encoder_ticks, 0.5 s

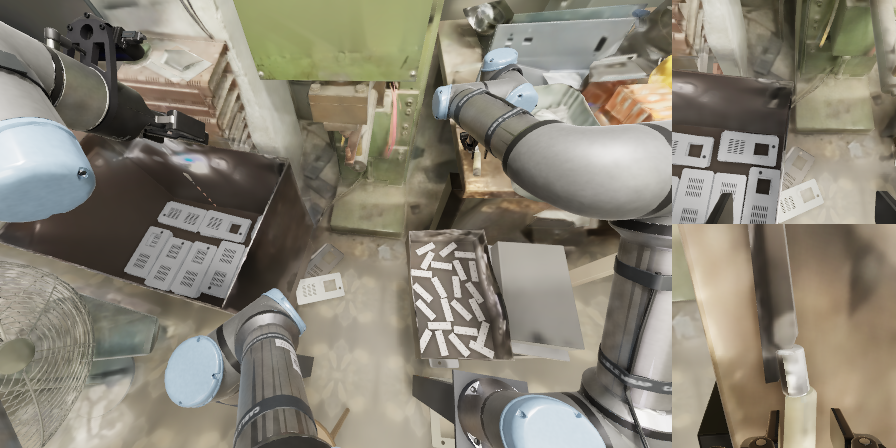R joints -79 -138 -67 -74 81 16, 748 -327 22, -12 -18 -98, -6 -98 19, 36. L joints -45 -52 -111 -85 70 41, 373 352 430, 49 0 -87, 0 -100 0, 88. Camera 64 -9 760, 44 15 -88, 15 -98 -9
1153,482,1284,1205,2969,2232,36,1539,1456,784,1077,2839,2511,88

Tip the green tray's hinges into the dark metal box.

1156,511,1334,1127,2971,2234,42,1539,1456,784,1077,2839,2511,88
